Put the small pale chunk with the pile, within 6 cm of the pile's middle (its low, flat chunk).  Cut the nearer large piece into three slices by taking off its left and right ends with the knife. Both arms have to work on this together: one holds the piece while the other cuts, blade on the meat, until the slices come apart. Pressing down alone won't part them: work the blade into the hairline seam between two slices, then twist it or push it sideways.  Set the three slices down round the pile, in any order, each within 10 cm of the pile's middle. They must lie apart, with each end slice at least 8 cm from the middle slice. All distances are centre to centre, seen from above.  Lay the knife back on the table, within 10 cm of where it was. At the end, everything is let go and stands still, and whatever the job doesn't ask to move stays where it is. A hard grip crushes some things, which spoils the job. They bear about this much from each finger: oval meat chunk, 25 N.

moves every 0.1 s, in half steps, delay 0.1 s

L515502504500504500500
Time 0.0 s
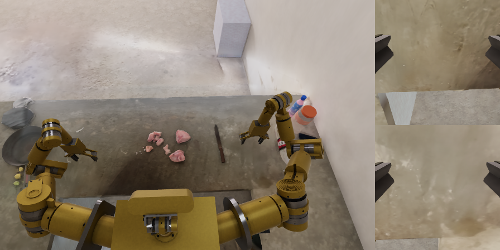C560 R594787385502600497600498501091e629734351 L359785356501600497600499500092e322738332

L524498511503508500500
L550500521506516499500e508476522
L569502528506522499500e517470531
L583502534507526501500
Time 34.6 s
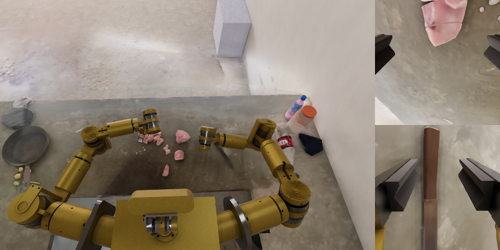C560 R542803402524583551575451544045e587728361 L429792404473594522478516404090e394705355

R515474507462506536508
R531476516462510536510
R531480516465510536506e595494492
R525486514475508526506e563500491
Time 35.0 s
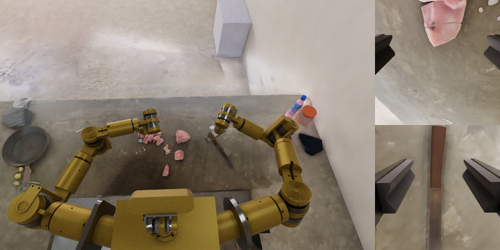C560 R543797402502596527584484552055e603723363 L429792404473594522478516404090e394705355

R521494509481508518500
R512496504491504508500
R506500502
hold
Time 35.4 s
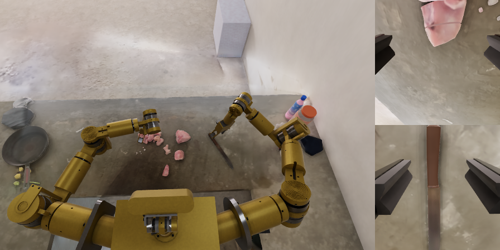C560 R546795404492598516587499550059e611723361 L429792404473594522478516404090e394705355

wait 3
R501510496494500498500 L496510502497496498500
R502520491491500495500 L490522503492492494500
R499538482486500492492 L481540505489482489495
R500552474480500490492 L473554509484476485495
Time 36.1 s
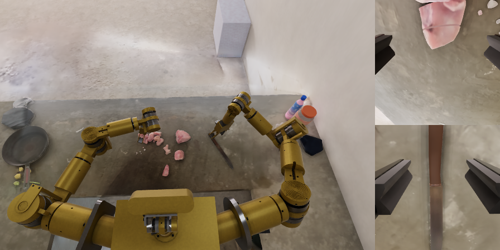C560 R546798403494599512587500550058e609723362 L429795404475595517483513402090e394707355

R497556478483500492491 L472560506489482489494
R497556485488500493500 L478560506493488492500
R497546490492500497500 L483552502495494496500
R496532495 L489540501
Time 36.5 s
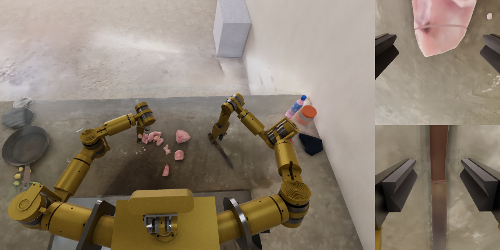C560 R546809399499600501587500550049e602726362 L424806406481598508495507400084e391712355

R501518498500500500460 L496524499499500502493
R501510498500500500460 L497510498499500502493
R501504498500500500465 L500502500500500500486
R501502498500500500481 L500502500500500500486
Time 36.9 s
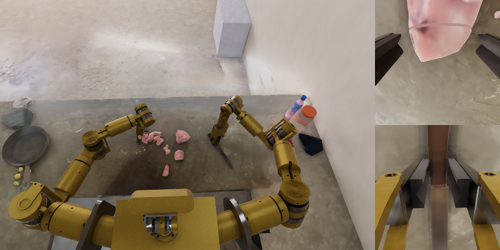C560 R546812399499600501587501550020e602728361 L423811406481598507496506400075e391714354

R500500500500500500481 L500500500500500500486
R500500500498500499481 L500500500500500500486
R500486500 L500500500500500500486
R500472500 L500500500500500500486
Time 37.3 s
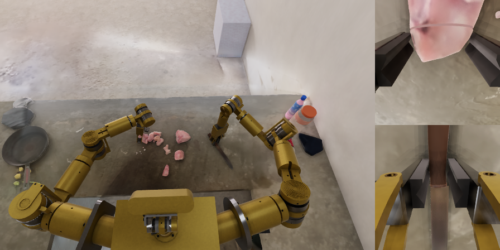C560 R546812398499600500587501550020e601727362 L423811406481598507496507400056e391714354

R499448502 L500500500500500500486
R498430503 L500500500500500500486
R498440506 L498488499500500500486
R498456506 L497476498500500500493
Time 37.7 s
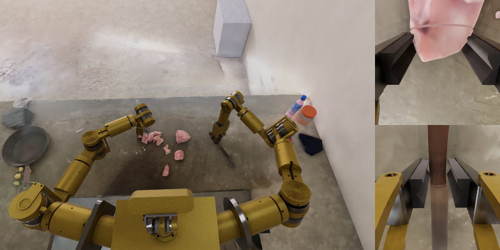C560 R547803397501600499587500550020e601723363 L423811406481598507496506400050e391714355

R499478504 L496462495500500500493
R499492504 L495452491500500500486
L498458493501500498493
L498468496501500498493
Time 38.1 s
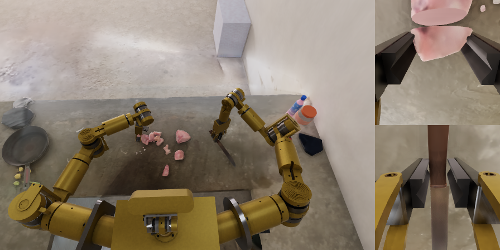C560 R547799398500600499587500550020e601721364 L422803404481598507495506400049e389711356

L497482498500500500493
L500494500
hold
hold
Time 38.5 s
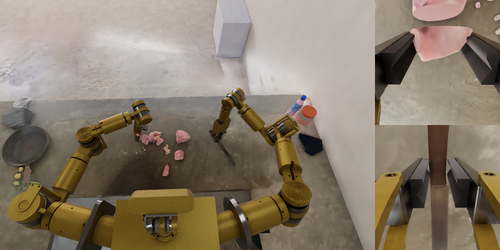C560 R547799398500600499587500550020e601721364 L422800403481598507495506400049e386709357

hold
R505508504502506501490 L505500496502492497490
R509518507503512500490 L511500493505484494490
R517534513501520498490 L521500486508470486490
R521544519500528500490 L529500479512458481490
R520546513500522500490 L531502476513452477490
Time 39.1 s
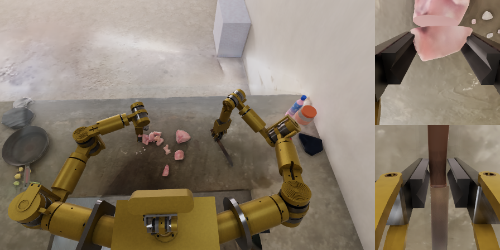C560 R548803401500600502592500539020e602723363 L426799401487599509514511402049e382711357

R515546509498516499490 L535502474514448475490
R508538503498508499490 L531504473513448477490
R501530498 L534504473514448475490
R500518497500500500531 L534504473514446475490
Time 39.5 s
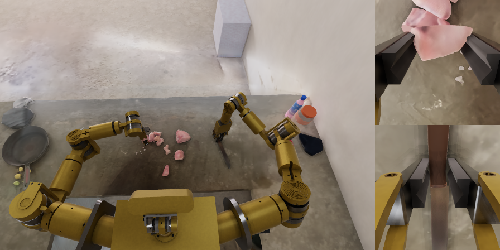C560 R551811403500600501595499530020e603726362 L433799397499598518555515418049e373717357

R501510498500500500531 L535504471514448475490
R501504498500500500526 L538504471514448475490
R501502498500500500508 L536506470514448475490
R501484498 L535510471512454479490
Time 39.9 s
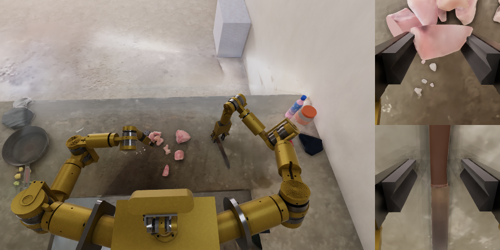C560 R551812403500600501596500530049e603727361 L441799392507595531586510451048e370726354

R501468498 L533516470509460482490
R493436499500502500509 L523532477506478489490
R488410496500504500509 L514546485502492497490
R447428477502510501508 L502544494
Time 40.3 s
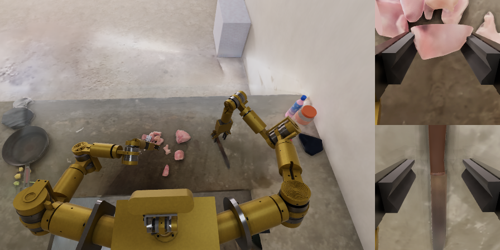C560 R551804401501600500596499528054e602724362 L446803388509591539596502474048e373735350

R413456455502516501500 L499536494
R395478439502518501500 L498522496498500499529
R391492436502518501500 L498512499498500499529
R387498433499518502500 L499504502500500500522
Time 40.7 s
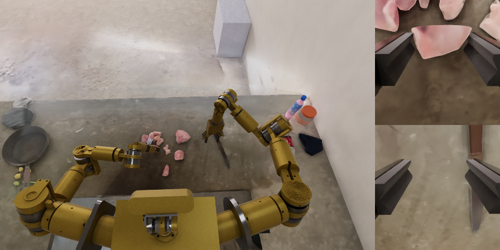C560 R534795393500600502599500514059e590722364 L447809387509592539597501474063e373738348

R387498433499518502500e401518481
R387498430499518502500e397516473 L499488494
R387498427499518502500 L497476488
R388496429500518500500 L495450484
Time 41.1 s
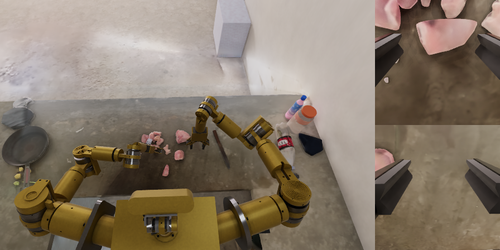C560 R512794380500600502600500498059e571725360 L446809387509592539597502474076e373738348

R388496429500518500500 L493428479
R387496427499518502500 L482414507501500498507
R387494427499518502500 L471406534501500498507e490460520
R399494434499516502500 L466416547501500498511e485462519
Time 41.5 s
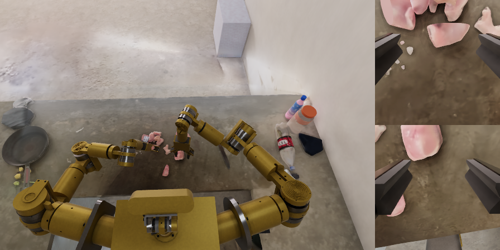C560 R490795366500600501598500481059e551723352 L443794385509592539597501475080e372733351

R410494440500514500500 L472430546501500498507
R434496454500510500500 L476452537502500501507
R453496466499506502500 L482464527
R478498483 L493482512
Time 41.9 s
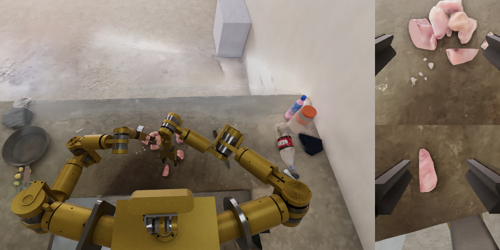C560 R474794356500600501596500471059e537719343 L437782393509592539597502474089e370726354

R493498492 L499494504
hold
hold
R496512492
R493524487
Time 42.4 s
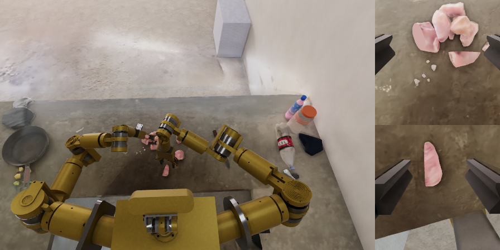C560 R471794355499600501596501471059e535718341 L436780394509592539597502474090e369725354

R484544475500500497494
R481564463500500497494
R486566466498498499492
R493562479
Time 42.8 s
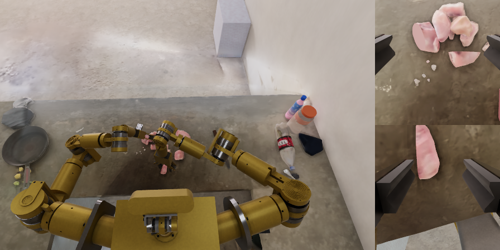C560 R468803350500600501595501470053e533721338 L436780394509592539597502474090e369725354

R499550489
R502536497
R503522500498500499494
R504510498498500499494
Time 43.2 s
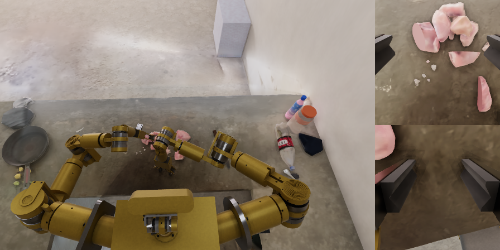C560 R467813349500600501596500470049e533724336 L436780394509592539597502474090e369725354

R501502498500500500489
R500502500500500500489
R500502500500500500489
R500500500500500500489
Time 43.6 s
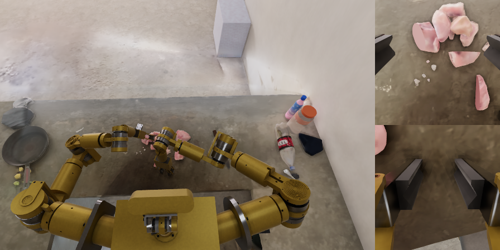C560 R467813349500600500596500470034e533724336 L436780394509592539597502474090e369725354

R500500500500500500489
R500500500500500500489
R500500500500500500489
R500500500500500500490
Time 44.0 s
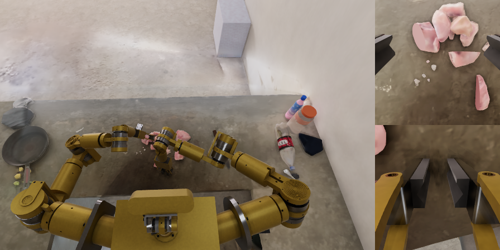C560 R467814349500600500596500470017e533724337 L436780394509592539597502474090e369725354

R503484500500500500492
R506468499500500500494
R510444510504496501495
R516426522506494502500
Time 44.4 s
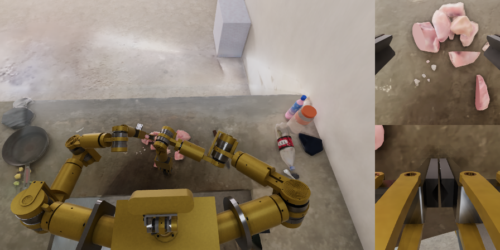C560 R469809348501600500596499471001e535724338 L436780394509592539597502474090e369725354

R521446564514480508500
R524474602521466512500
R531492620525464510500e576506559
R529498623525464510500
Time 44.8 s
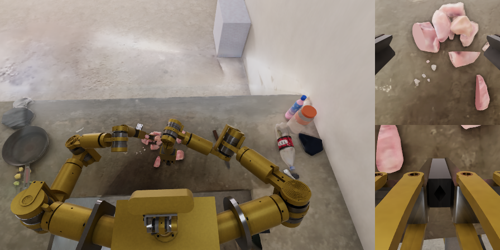C560 R472800361493599511599508490000e543723346 L436780394509592539597502474090e369725354

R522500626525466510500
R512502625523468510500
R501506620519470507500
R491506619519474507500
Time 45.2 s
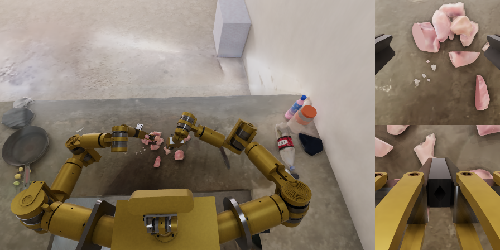C560 R474800387480595525597515520000e557724355 L436780394509592539597502474090e369725354

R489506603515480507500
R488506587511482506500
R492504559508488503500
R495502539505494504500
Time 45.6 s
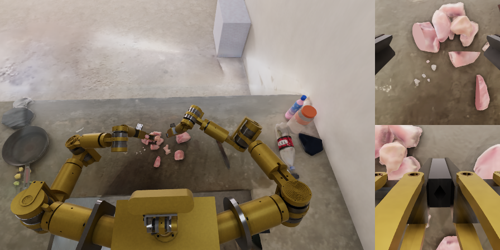C560 R471801407472591531591515538000e562724357 L436780394509592539597502474090e369725354

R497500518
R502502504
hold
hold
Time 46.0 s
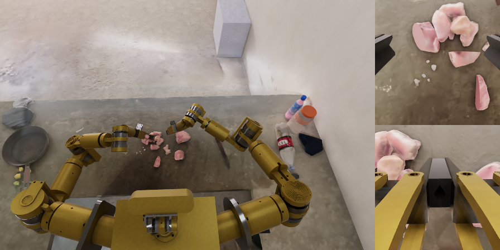C560 R470801411470590532590516541000e562723357 L436780394509592539597502474090e369725354

hold
R499494489496506499508 L486496499
R496490476494510498508 L473492499
R487482455488518499518 L457488500
R485476435483528499514 L447484500
R473472414477536500525 L452486500
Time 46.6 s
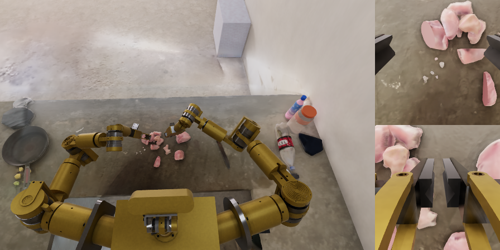C560 R470799403475593528595518527013e557721356 L430778394509592539597502474090e364725354

R467474399473540499519 L462490501
R456486393473540499525 L479496501
R452496392473538499515 L494498501
R455504402476532499517 Le508512496
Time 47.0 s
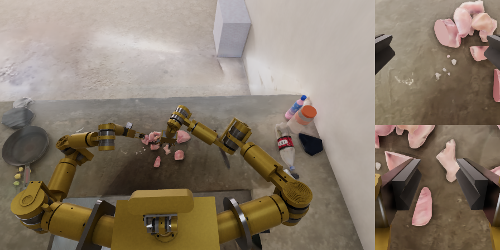C560 R464796383482597516598519493043e545716350 L424776394509592539597502474090e359725354

R458508414480528500510 Le508514496
R469506438486518499510 L504502498
R479504458491510498505
R490500480496506499500
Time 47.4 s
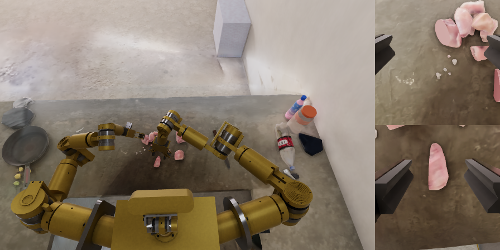C560 R457798368485599506595516473058e535713343 L423776394509592539597502475090e360726353

R496498492
hold
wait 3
R496516489500500500496
R493530479
